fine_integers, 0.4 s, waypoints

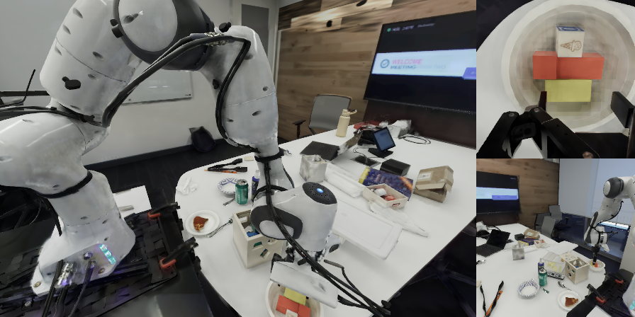R 429 -314 70, -2 2 -100, -57 82 2, 74. Camera 126 -511 649, 46 77 -44, 86 -52 0
42893,-31373,7036,9265,-29891,-311,7390

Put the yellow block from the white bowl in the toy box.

43702,-31974,4487,9315,-30036,-88,7386
